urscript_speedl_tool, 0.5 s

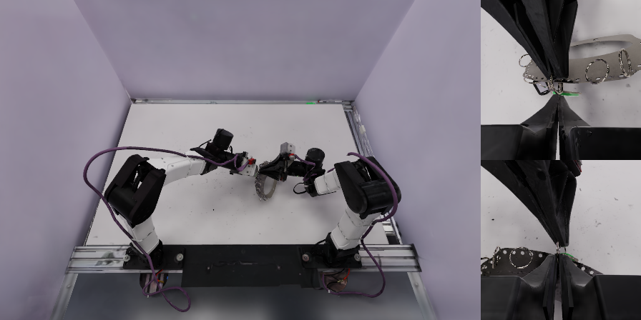R 88 749 408, -99 6 16, 16 4 99, 2. L 52 752 414, 88 47 -4, -26 41 -87, 2. Camera 854, 0 86 52, 100 0 0

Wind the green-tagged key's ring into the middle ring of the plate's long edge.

speedl(in_tool([0.000, -0.001, 0.000, 0.00, 0.00, 0.00]), a=5) # right
rq_move(255) # right
speedl(in_tool([0.000, 0.000, 0.002, 0.00, 0.00, 0.00]), a=5) # left
rq_move(255) # left
